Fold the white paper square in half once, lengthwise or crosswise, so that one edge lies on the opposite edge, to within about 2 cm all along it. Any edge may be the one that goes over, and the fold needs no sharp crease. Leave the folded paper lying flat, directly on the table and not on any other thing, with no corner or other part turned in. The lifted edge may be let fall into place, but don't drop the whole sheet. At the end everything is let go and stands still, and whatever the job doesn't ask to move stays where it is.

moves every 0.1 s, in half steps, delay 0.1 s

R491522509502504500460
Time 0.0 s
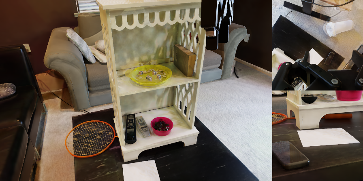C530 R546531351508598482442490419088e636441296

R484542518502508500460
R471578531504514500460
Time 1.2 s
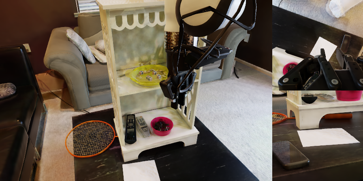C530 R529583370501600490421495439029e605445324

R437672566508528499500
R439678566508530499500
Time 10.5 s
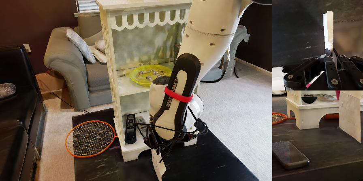C530 R519653386499600505401500484009e563492347

R496506502
R496506502
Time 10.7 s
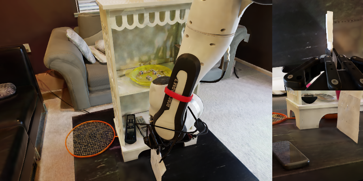C530 R519653386499600505401500484009e563492347

R496506502
R496504502
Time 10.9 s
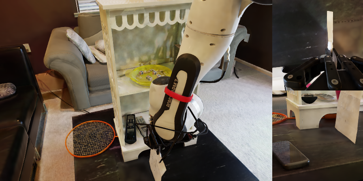C530 R519653386499600505401500484009e563492347

R496504504
R496502504
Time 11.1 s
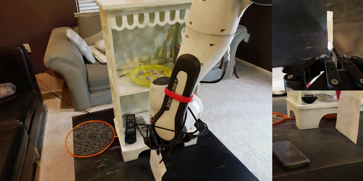C530 R519653386499600505401500484009e563492347

R496502504
R496502504
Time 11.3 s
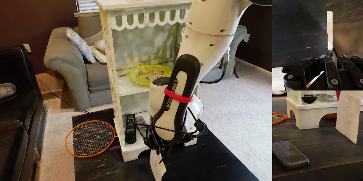C530 R518653386499600505401500483009e563492347

hold
hold
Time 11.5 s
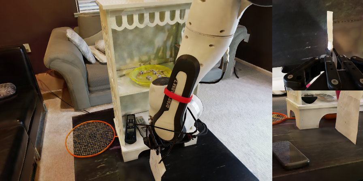C530 R518653386499600505401500483009e563492347

hold
hold
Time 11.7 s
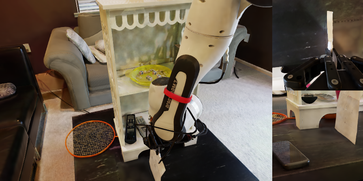C530 R518654387499600505401500483009e563493347

hold
R488506499
R474512495
R455528491
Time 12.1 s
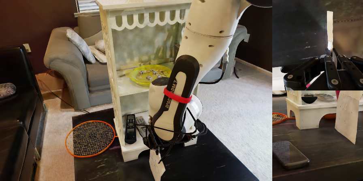C530 R517654387499600505401500483009e562493347

R441544488
R435562485
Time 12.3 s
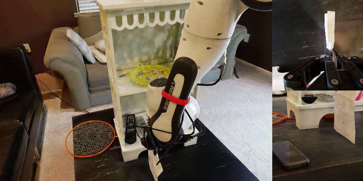C530 R514655386498600506402499482009e561495347

R435576487498506498491
R445590490498506498491
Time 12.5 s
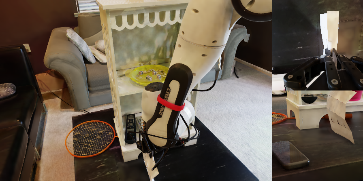C530 R510659385498600506402499480009e559499346

R452598495498508498491
R470604499498508498491
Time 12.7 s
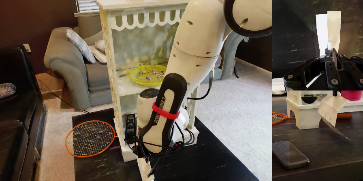C530 R506664384498600506402499480009e557505345

R480606502498508498491
R496604504498508498491
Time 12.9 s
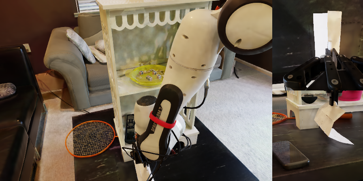C530 R504671384498600506402499480009e556512345

R504598504498508500491
R509584507498508500491
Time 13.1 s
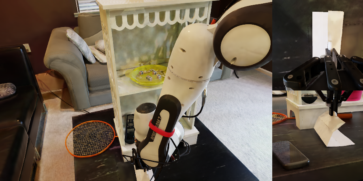C530 R505679383499600506402500480009e555519345

R511570511500510500491
R507550513500510502491
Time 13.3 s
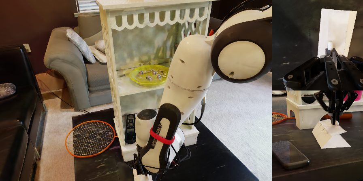C530 R506685383500600505402501480009e555525345

R503536512500508502491
R497520510500508504491
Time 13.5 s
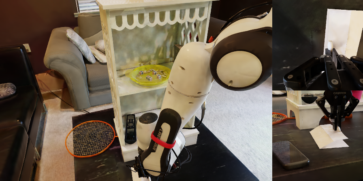C530 R508689383500600505402501480009e556529346

R495510508500508504491
R493504505500506504491
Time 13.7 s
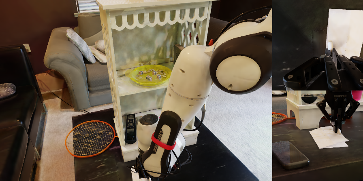C530 R508691384500600505402501481009e556530346

R493500505500506504491
R494500503500506502491
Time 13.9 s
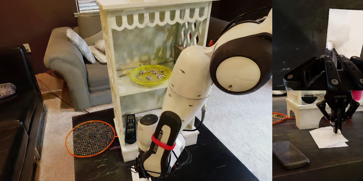C530 R508691384500600505402501481009e556531346

R494500503500506502491
R496502502500506502491
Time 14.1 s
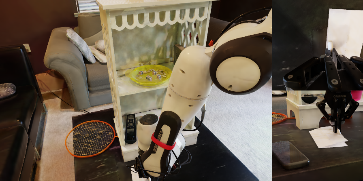C530 R507691385500600505402501481009e556531346

hold
hold
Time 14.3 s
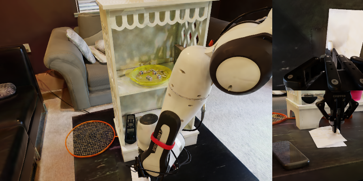C530 R507691385499600505402500482009e556531346

hold
hold
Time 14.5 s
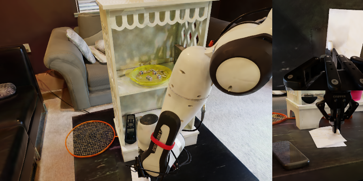C530 R507691385499600505401500483009e556531346

hold
hold
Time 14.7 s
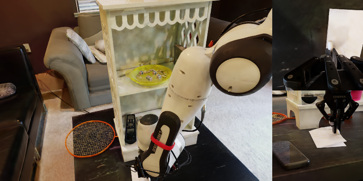C530 R507691385499600505401500483009e556531346

hold
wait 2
R500496500500500500515
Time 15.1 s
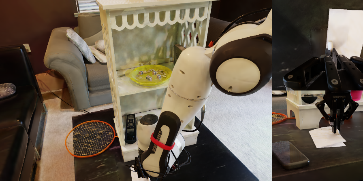C530 R507691385499600505401500484009e556531346

R500494500500500500515
R500472500500500500531
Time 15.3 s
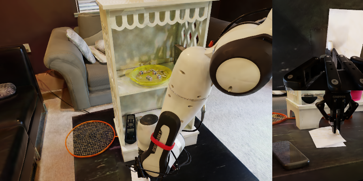C530 R507691385499600505401500484013e556531346

R502450500500500500522
R504412498498500500533
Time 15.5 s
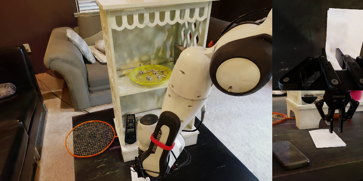C530 R507691385499600506401500484027e556531346

R509376495498500498523
R515356492496500496520
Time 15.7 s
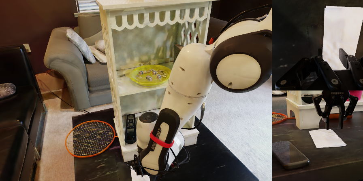C530 R505687386497600506401498484044e556528346

R520346486496500496512
R528382481497498494500
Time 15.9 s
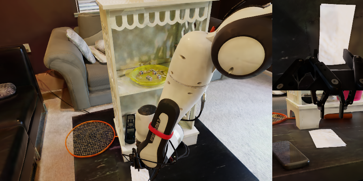C530 R504681387496600507401498484057e556523346

R535422476495498491500
R539456472495496491500
